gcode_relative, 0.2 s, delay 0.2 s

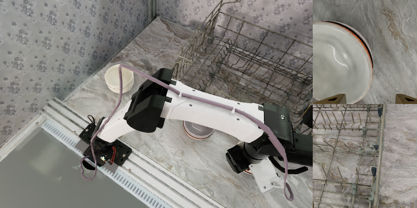R 336 -254 234, 76 17 -62, 12 -99 -12, 93. L 162 -116 124, 16 -8 -98, -82 54 -18, 41. Camera -127 9 706, 45 28 -85, 54 -84 1

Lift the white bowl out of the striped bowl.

T2 G91 G1 X1.5 Y3.7 Z-23.0 A2.2 B-0.1 C-2.2 S35.1
